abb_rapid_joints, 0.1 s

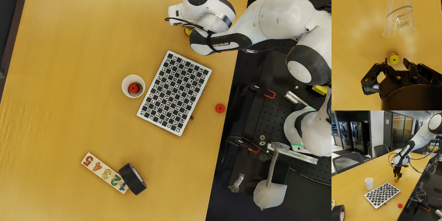R joints -38 31 16 -118 -15 148 -83, 546 -219 49, 0 0 -100, -94 34 0, 56. Camera 488 219 1473, 3 -7 -100, -94 -35 0
MoveAbsJ [-38.3,31.4,15.9,-117.7,-14.8,147.9,-82.6], vmax, fine, tool0;
g_MoveTo 56.2;

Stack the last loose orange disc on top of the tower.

MoveAbsJ [-38.6,25.7,17.2,-123.5,-13.9,148.4,-81.7], vmax, fine, tool0;
g_MoveTo 55.9;
